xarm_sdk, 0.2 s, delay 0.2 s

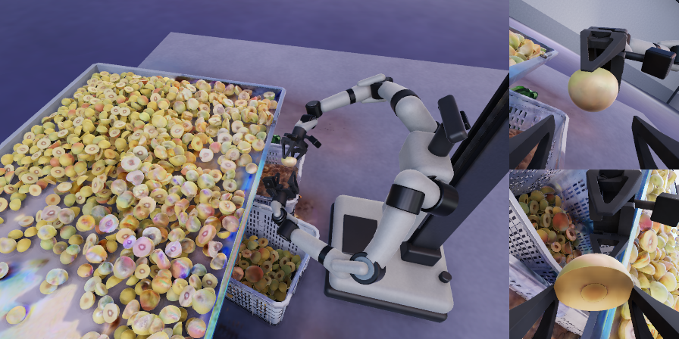R 440 -98 494, 19 84 -50, 52 34 78, 60. L 439 -25 479, -5 -98 21, -87 14 48, 69. Camera 381 799 1399, 15 -66 -74, -97 -22 1
right.set_servo_cartesian([439.6, -98.3, 493.7, 122.5, -21.9, 153.7])
right.set_gripper_position(562)
left.set_servo_cartesian([438.6, -24.9, 479.1, 66.8, -58.5, 17.3])
left.set_gripper_position(653)

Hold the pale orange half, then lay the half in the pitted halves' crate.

right.set_servo_cartesian([439.5, -98.2, 493.5, 122.5, -22.0, 153.7])
right.set_gripper_position(536)
left.set_servo_cartesian([438.8, -53.6, 487.4, 64.1, -58.5, 18.6])
left.set_gripper_position(667)
